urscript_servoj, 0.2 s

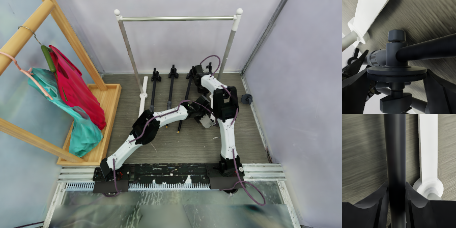R joints 11 136 110 -40 31 15, 521 -277 31, 44 -43 -79, -26 -90 35, 20. L joints -59 146 122 -24 -5 93, 387 -220 44, 42 -52 -74, -36 66 -66, 74. Camera -111 -19 849, 49 0 -87, -3 -100 -1
servoj([0.1949, 2.3740, 1.9234, -0.7023, 0.5391, 0.2653]) # right
rq_move(196) # right
servoj([-1.0215, 2.5433, 2.1279, -0.4162, -0.0793, 1.6262]) # left
rq_move(37) # left

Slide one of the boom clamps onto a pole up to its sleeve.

servoj([0.2006, 2.3797, 1.9152, -0.6753, 0.5484, 0.2699]) # right
rq_move(255) # right
servoj([-1.0253, 2.5443, 2.0867, -0.3743, -0.1264, 1.6400]) # left
rq_move(160) # left
